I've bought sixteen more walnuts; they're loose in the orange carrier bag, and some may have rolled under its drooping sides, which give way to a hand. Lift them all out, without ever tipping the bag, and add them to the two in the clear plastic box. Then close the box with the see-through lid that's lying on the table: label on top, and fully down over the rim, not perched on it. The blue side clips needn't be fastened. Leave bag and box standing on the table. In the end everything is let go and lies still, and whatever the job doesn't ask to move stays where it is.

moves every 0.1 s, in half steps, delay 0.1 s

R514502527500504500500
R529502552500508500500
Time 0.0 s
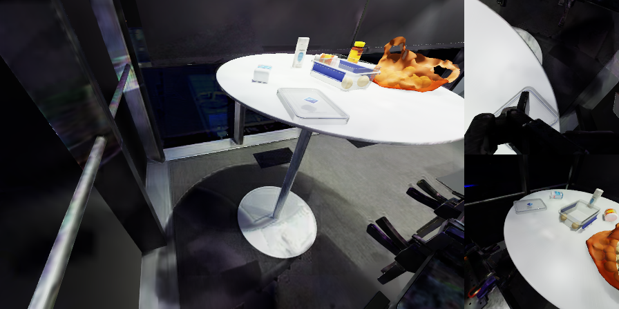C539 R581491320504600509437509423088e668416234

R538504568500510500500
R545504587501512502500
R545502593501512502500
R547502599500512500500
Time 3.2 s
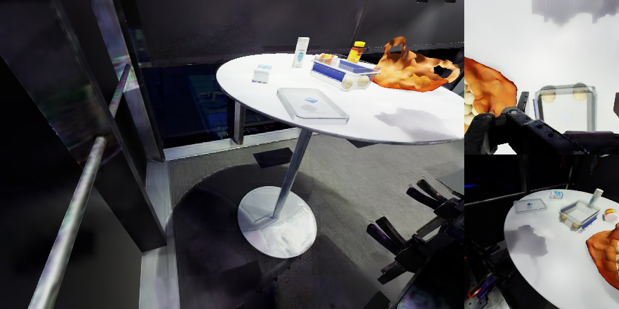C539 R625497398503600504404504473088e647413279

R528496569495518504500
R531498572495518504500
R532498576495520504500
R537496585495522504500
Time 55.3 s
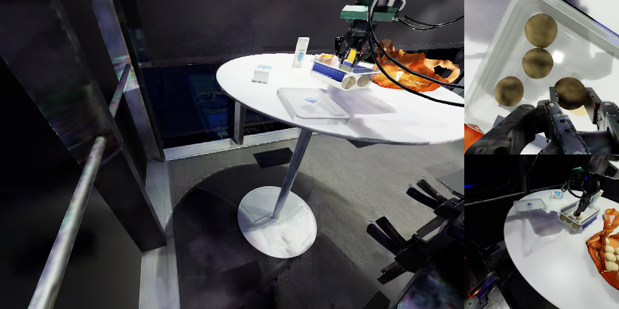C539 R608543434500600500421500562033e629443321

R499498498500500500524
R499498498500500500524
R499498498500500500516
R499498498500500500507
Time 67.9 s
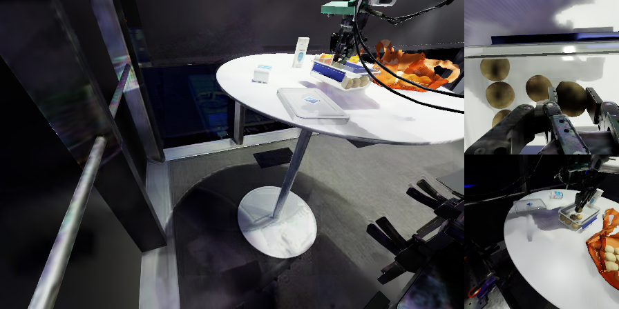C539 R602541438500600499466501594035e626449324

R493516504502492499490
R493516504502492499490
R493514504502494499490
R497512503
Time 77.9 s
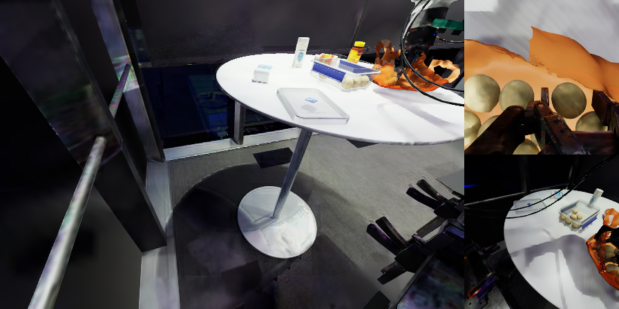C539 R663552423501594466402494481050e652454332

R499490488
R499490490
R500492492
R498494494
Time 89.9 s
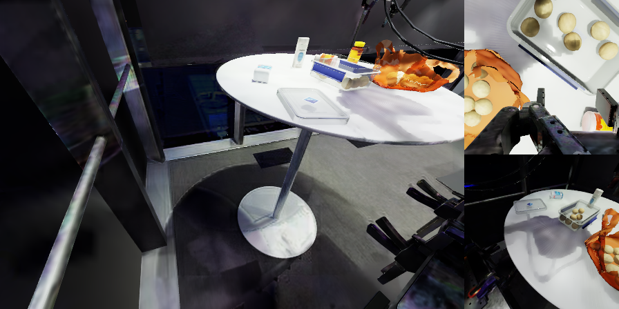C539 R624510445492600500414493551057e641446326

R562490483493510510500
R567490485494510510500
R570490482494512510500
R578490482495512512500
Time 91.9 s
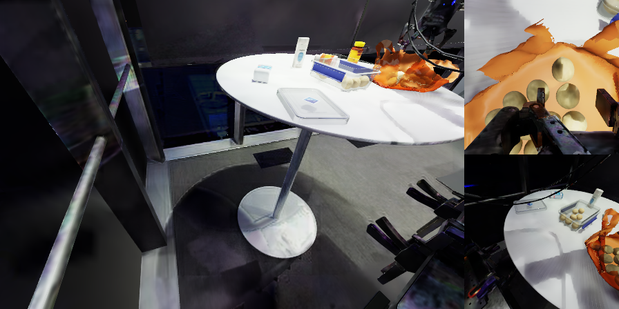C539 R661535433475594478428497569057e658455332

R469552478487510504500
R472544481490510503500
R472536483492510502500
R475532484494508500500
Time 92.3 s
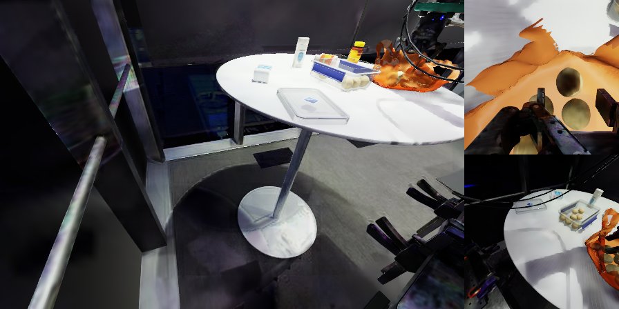C539 R658543430473592472428500570057e658459334

R478528488496508499500
R479524491498510501500
R481522493498510501500
R483522492498510501500
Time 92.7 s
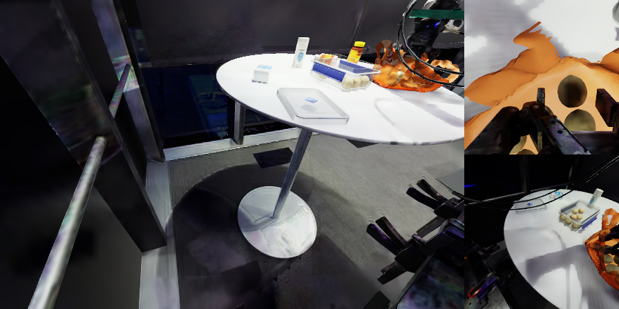C539 R657547429473591470428502569057e657459334

R483520492498510501500
R481522493500510500500
R482516495500510500500
R482510497500508500500
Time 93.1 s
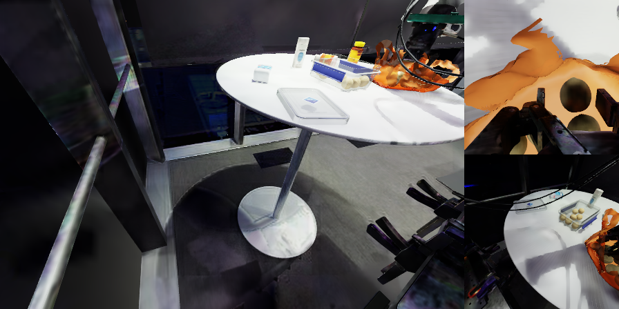C539 R656550428473591469428502570057e657459334

R484504496500508500500
R487502497500508500500
R487502499500508500500
R487502499500508500500
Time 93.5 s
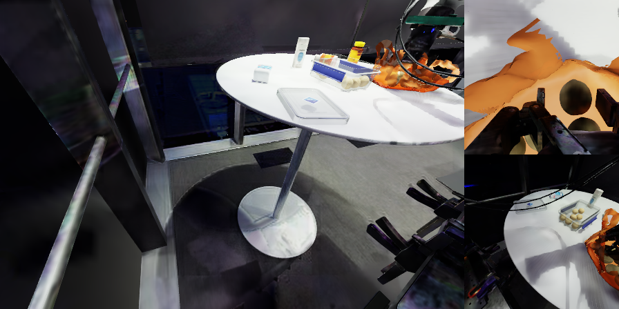C539 R656551428473591469428502570057e656459334

R489500499500508500500
R491498496500506500500
R495496495
R498492494
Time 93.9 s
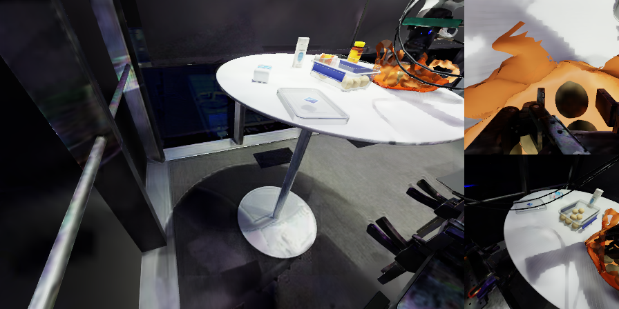C539 R654552428472591470430503572057e656459334

R499492496
R501494498
hold
hold
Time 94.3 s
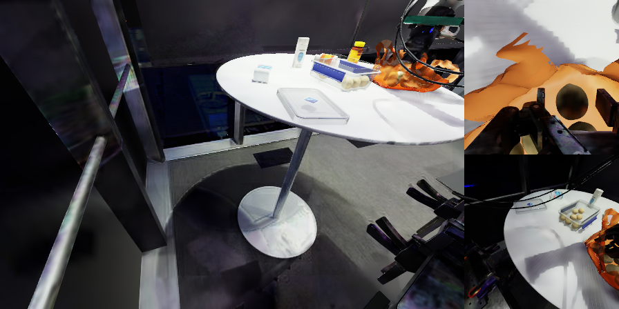C539 R654550427472591470431502572057e656458333

hold
hold
hold
hold
R501502502500500500460
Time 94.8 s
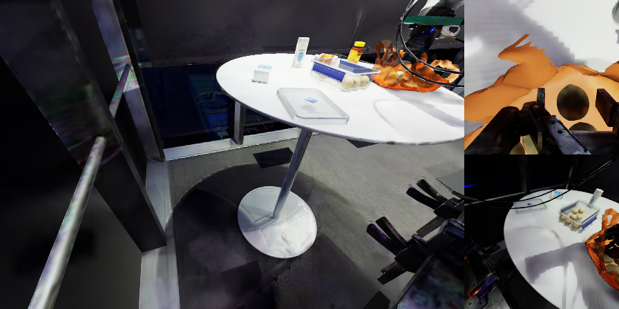C539 R654551427472591470431503572057e656458333

R501502502500500500460
R501502502500500500460
R501502502500500500460
R501502502500500500466
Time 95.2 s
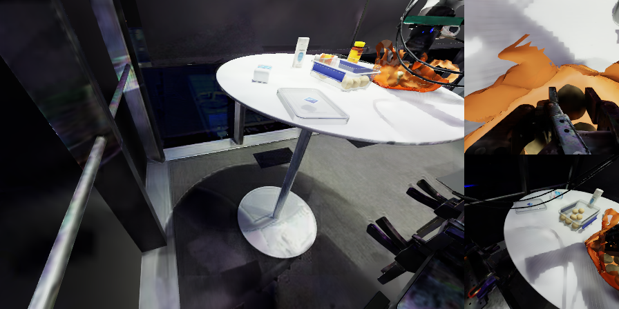C539 R654551427472591470431503572034e656458333

R501502502500500500467
R501502502500500500467
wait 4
R513464515504500499490
R524426526506500500490
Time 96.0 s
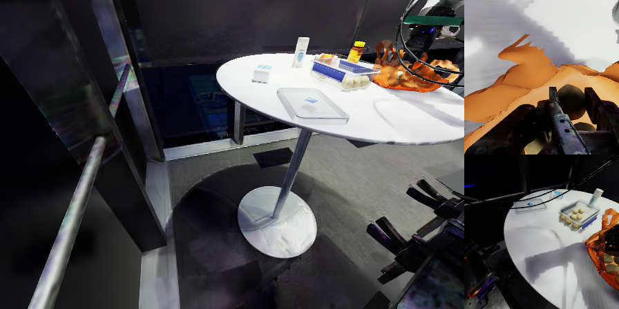C539 R654550427472591470431502572033e656457333

R536384540513502496490
R547356543519506495490
R542340540522510490490
R534336534521514488490
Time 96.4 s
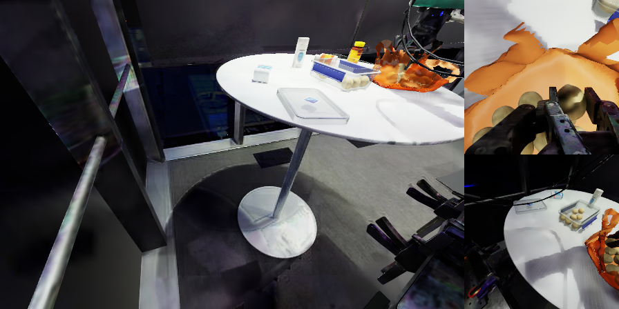C539 R658537435473594479432497573033e658455332

R494346529519516486490
R457362525517518485490
R427406514508518483490
R414444505501516483490
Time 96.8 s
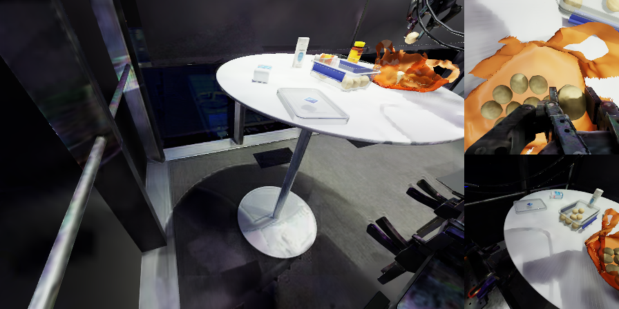C539 R656515441475596492438490578033e656448328

R413472500499516482490
R448490498498512484490
R451496495498512484490
R452496493497512482490
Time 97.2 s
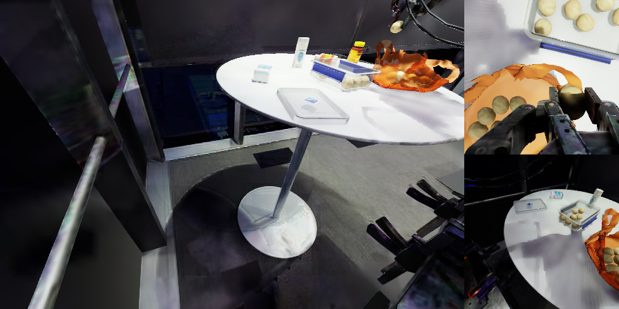C539 R641510442478597494444492582033e649446327

R440494492497514482490
R452494493498510484490
R446494492499510482490
R445494495501512481490
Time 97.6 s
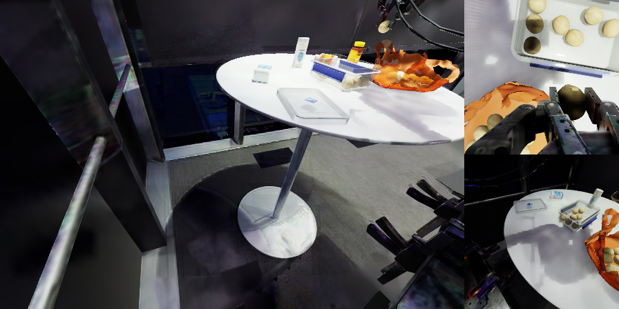C539 R630510442482598494448496585033e644446326

R436492495503514481490
R451492497503510482490
R449498496503510482490
R447504496503510482490
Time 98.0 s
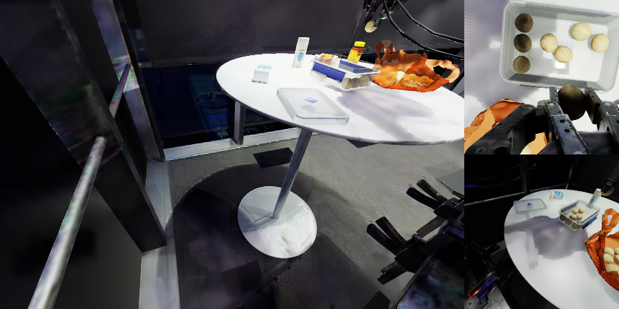C539 R618510441486599495453498588033e639446326

R439510496505512482490
R456510498504510484490
R460532499503510482490
R467552501503510482490
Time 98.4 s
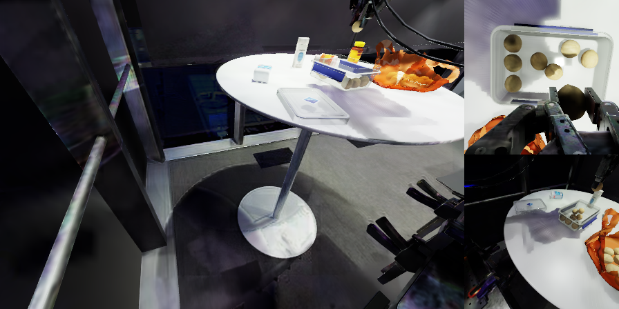C539 R606511441490599497457498590033e634447325

R466568503503510482490
R480558502502506485490
R492566500502506485490
R504572501503504487490
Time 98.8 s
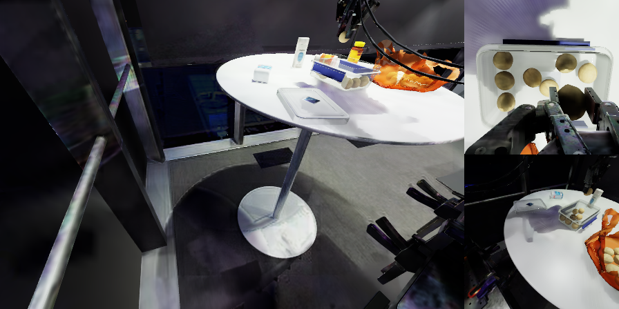C539 R598520441494600498461499592033e629449325

R513580501504504486490
R515568500503504489490
R516560498503502489490
R518550497502500491490
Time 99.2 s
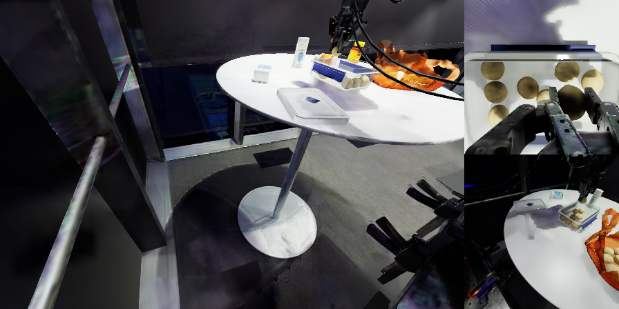C539 R597531441496600499463499593033e627451325

R518544497502500491490
R518538497502500491490
R516532498502500491490
R514526498502498493490
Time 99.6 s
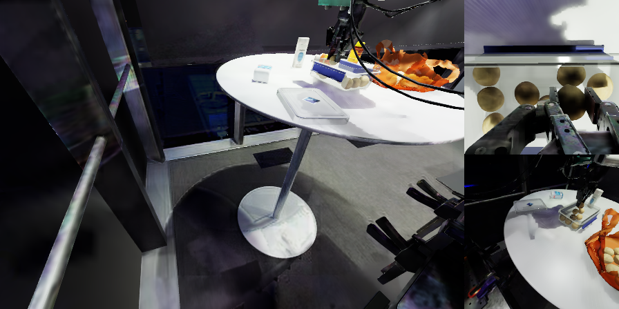C539 R597538441497600499463500593033e626452326

R514522498502498493490
R514520498500498494490
R512518497500498494490
R512520499500498494490
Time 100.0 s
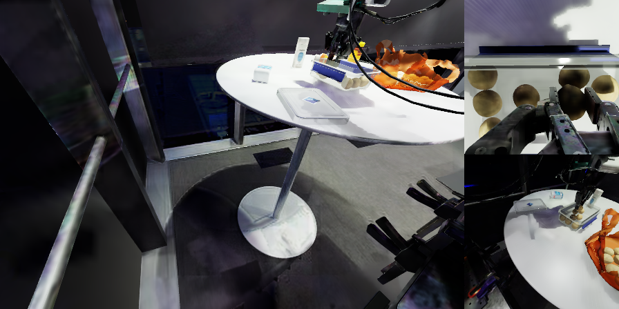C539 R598541441497600499464500593033e626453326

R510514499500498494490
R510510499500498494490
R510504499502498493490
R510504499502498493490
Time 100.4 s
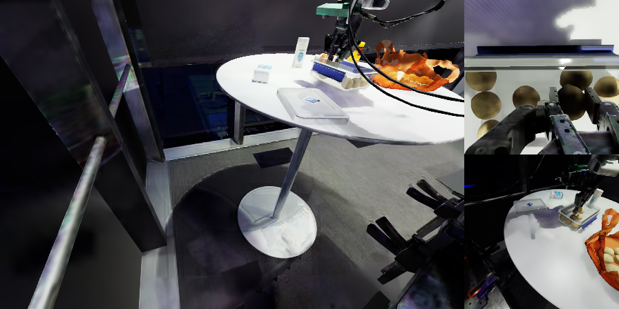C539 R598543441497600499464500593033e626453326

R510504497500498494490
R510504497500498494490
R510504497
R510504497
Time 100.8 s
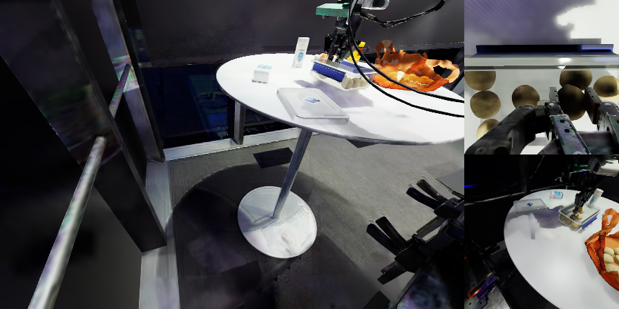C539 R598543441498600500463500593033e626453326

R505504496
R503502497
hold
hold
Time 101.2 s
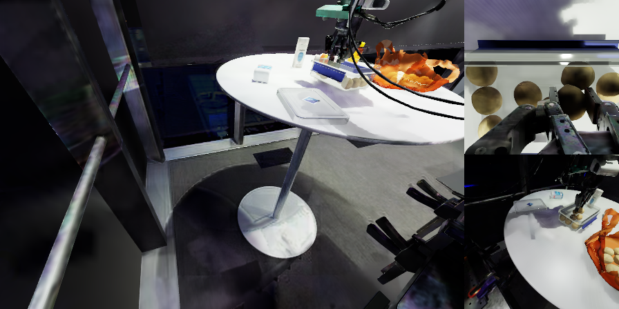C539 R599544441501600500463501593033e625453326

hold
R496498499
R498494501
R499492502
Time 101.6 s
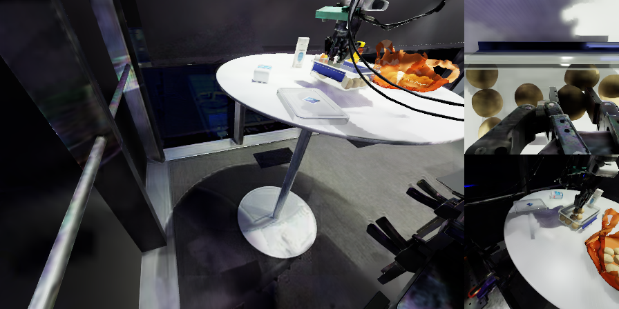C539 R599545440501600499463501593033e625453326

R501492502
R501492502
R501492502
R501494502
R501496502
hold
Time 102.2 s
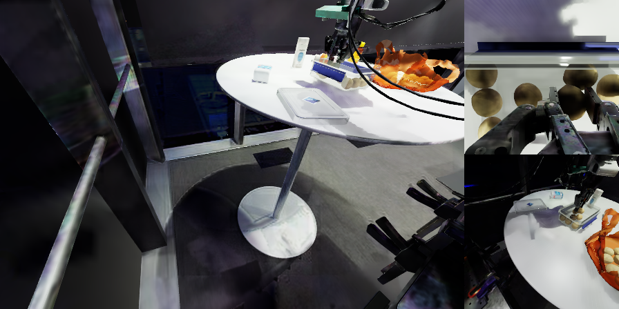C539 R599544441501600500463500593033e625453326

hold
hold
hold
hold
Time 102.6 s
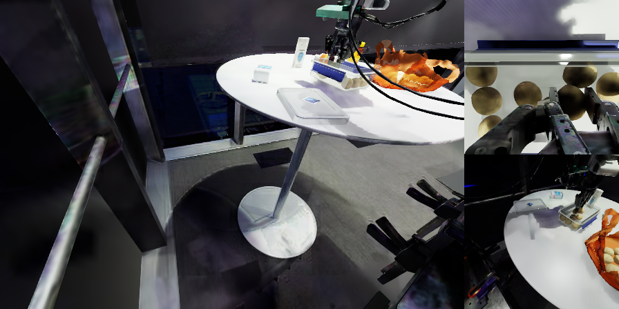C539 R599544441500600500463500593033e625453326

hold
R498500499498500501517
R498500499498500501517
R497502497498500501517
R498502499500500500510
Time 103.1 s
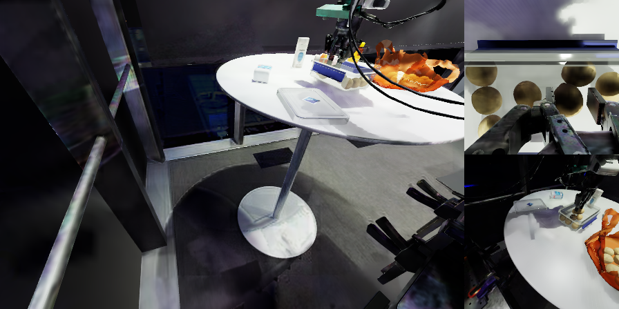C539 R599543441500600500463500593045e625453326

hold
hold
hold
hold
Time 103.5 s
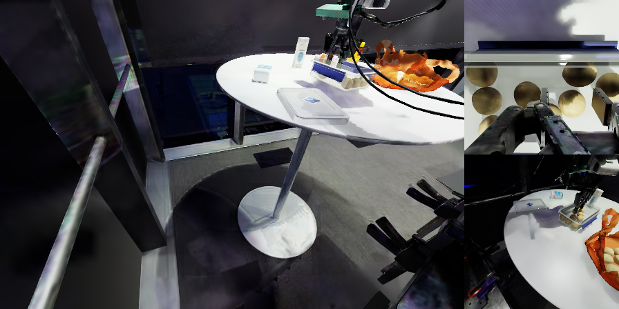C539 R599543441500600500463500593050e625453326

hold
hold
hold
R502464499
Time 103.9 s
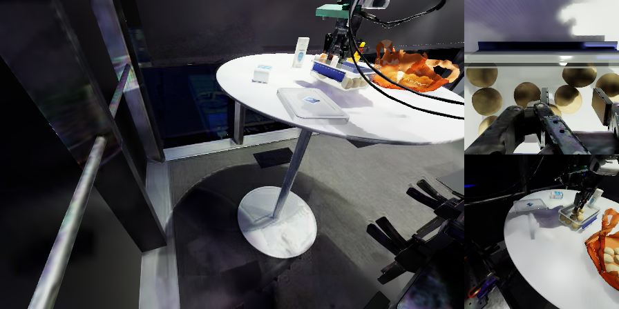C539 R599543441500600500463500593050e625453326

R502424499
R504382499499498502500
R509350495499496502500
R533342493497492503500
R555348489497490503500
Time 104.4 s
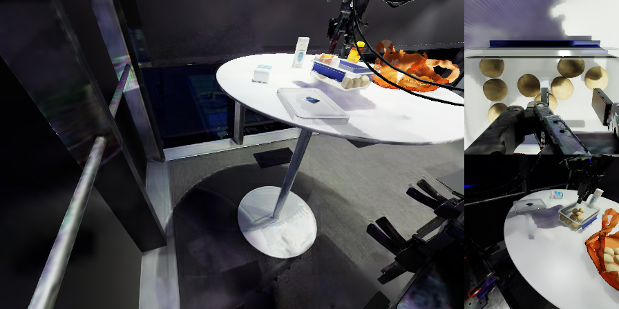C539 R599529441499600500463500593050e627450325

R578388488497486503500
R592424487497484503500
R595452484497484503500
R596474481497484503500
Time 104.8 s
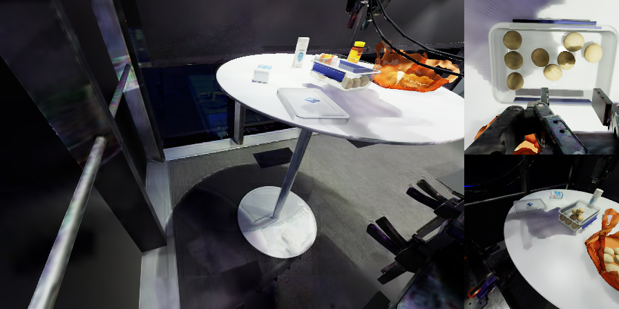C539 R609512441497600499460500592050e632445323

R595486475497484505500
R595492469495484505500
R597494467495484505500
R597492467496482507500
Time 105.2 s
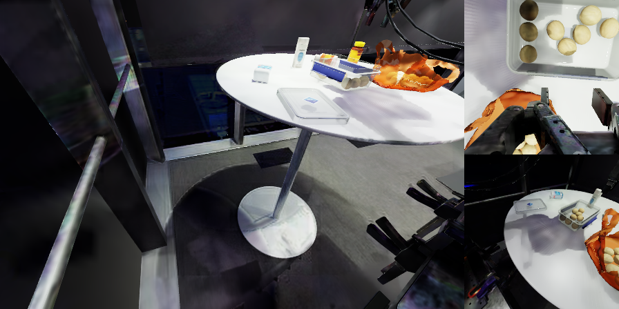C539 R624510440496600497455501589050e638442322

R597492467496482507500
R595492467496482509500
R594494465496484509500
R592494466496484509500
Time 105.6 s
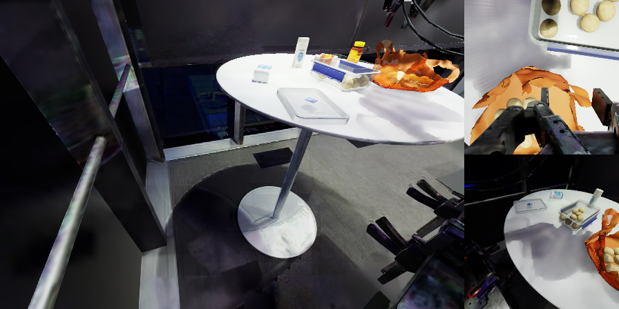C539 R639510438494600495450502586050e643440321

R590494466496484509500
R591492468496484509500
R591492468496484509500
R591496470498484509500
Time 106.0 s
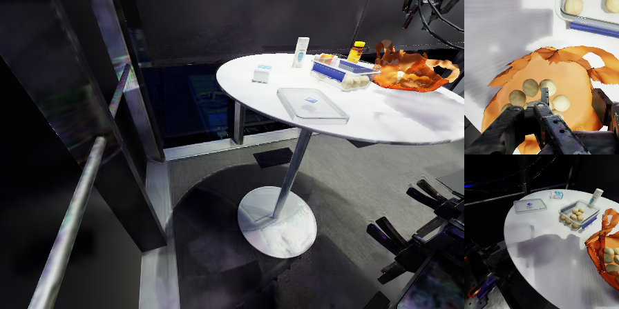C539 R654510435492599493445502583050e649438321

R591502470498484509500
R589506471498484509500
R581524469498486509500
R572540469498486509500
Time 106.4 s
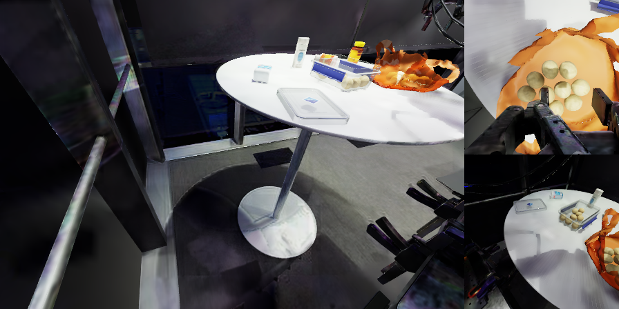C539 R668511432490599491440501580050e654438321

R564554469498486509500
R543572475500486508500
R529586484502488506500
R515596487502488506500
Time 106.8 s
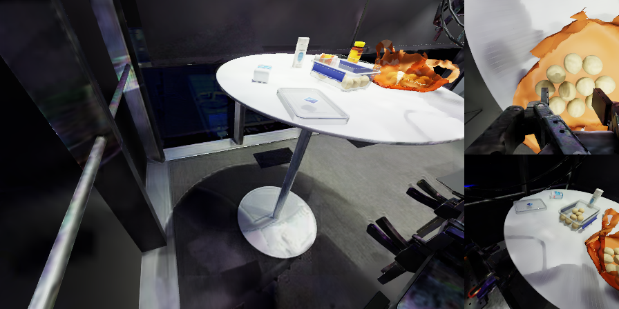C539 R678519428487598488437502577050e658438321

R503600489503490503500
R495600491503492503500
R489594491505492503500
R488568493505494503500
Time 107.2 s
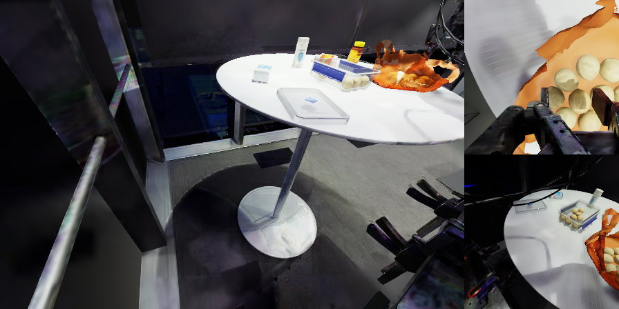C539 R679534426486598486434502575050e658440322

R488556495505494503500
R491546496505496503500
R493542498507496502500
R493540498506496500500
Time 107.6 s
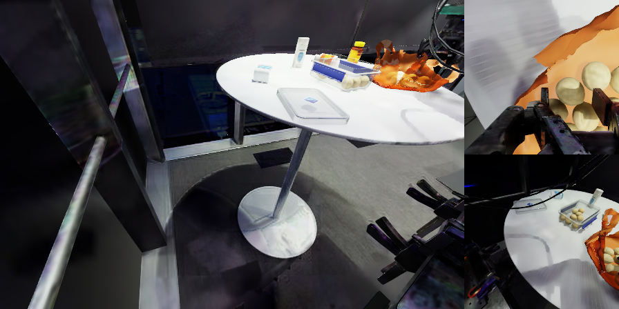C539 R677543424486598485434502575050e657441323

R494534500506496500500
R494528500504496501500
R494524502504496501500
R496524501504496501500
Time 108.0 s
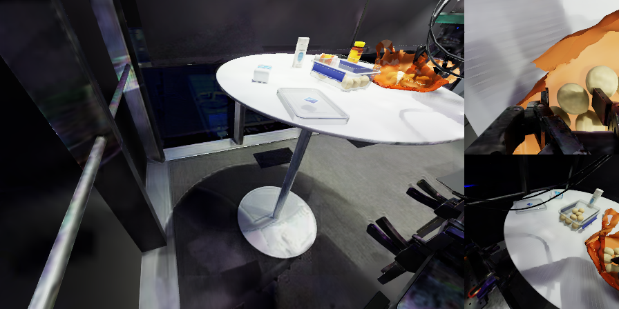C539 R676547423486598485434502575050e657442323

R496526501507496502500
R496532501505496503500
R496530499504496501500
R495530497
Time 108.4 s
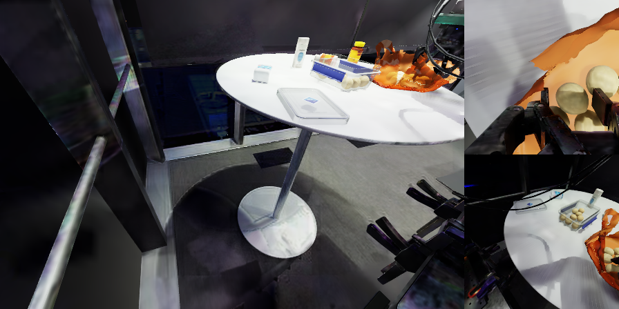C539 R676547424486598486434501575050e657442324

R495530497
R495530497
R495530497
R495530497
R495530497
R495530495
R501490502
R506450507
R509426510504508499500
R512404513503520497500
R511406511502534493500
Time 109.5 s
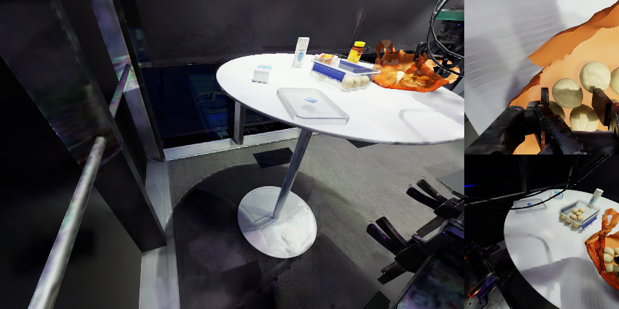C539 R677543426486598488435500576050e657441323

R507416509502544491500
R502432508502548491500
R498442507501550489500
R494448508501552489500
